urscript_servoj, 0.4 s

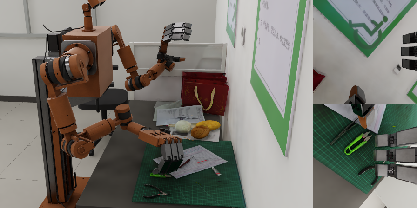R joints 106 -88 -133 -91 -79 86 64, 419 -341 42, -9 -3 -100, 7 100 -4, 35, tips -135 -54 130, -134 -95 127, -112 -123 126, -89 -148 113. L joints -113 -96 -158 96 -127 -122 -66, 460 401 409, 93 2 -38, 38 -2 92, 121, tips -131 38 143, -217 178 106, -191 209 105, -162 233 93. Camera 517 -1776 866, -10 93 -34, 99 10 0
servoj([1.8423, -1.5326, -2.3143, -1.5829, -1.3799, 1.4945, 1.1247]) # right
rq_move(176) # right
set_thumb([-0.135, -0.054, 0.130]) # right
set_index([-0.134, -0.095, 0.127]) # right
set_middle([-0.112, -0.123, 0.126]) # right
set_ring([-0.089, -0.148, 0.113]) # right
servoj([-1.9711, -1.6707, -2.7495, 1.6723, -2.2120, -2.1219, -1.1552]) # left
rq_move(0) # left
set_thumb([-0.131, 0.038, 0.143]) # left
set_index([-0.217, 0.178, 0.106]) # left
set_middle([-0.191, 0.209, 0.105]) # left
set_ring([-0.162, 0.233, 0.093]) # left

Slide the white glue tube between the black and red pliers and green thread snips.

servoj([1.8535, -1.4559, -2.3124, -1.6417, -1.2801, 1.3567, 1.1024]) # right
rq_move(177) # right
set_middle([-0.113, -0.123, 0.126]) # right
set_ring([-0.090, -0.149, 0.113]) # right
servoj([-1.9739, -1.6614, -2.7505, 1.6670, -2.2126, -2.1217, -1.1571]) # left
set_thumb([-0.132, 0.038, 0.143]) # left
set_index([-0.216, 0.178, 0.107]) # left
set_middle([-0.191, 0.208, 0.106]) # left
